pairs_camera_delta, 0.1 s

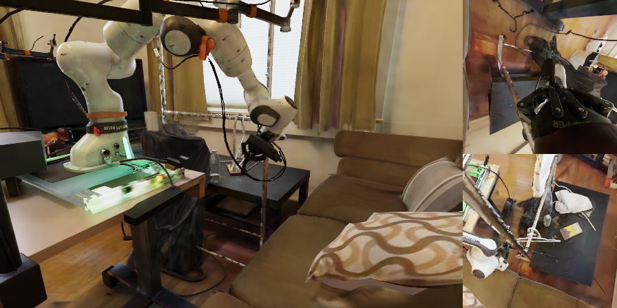R 65 31 1165, -46 65 61, -83 -56 -3, 7. Camera 596, 0 -96 -27

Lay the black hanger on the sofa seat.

position x=+0 y=-22 z=-5 rotation rx=-0.1 ry=+0.0 rz=+0.0 grip=-7
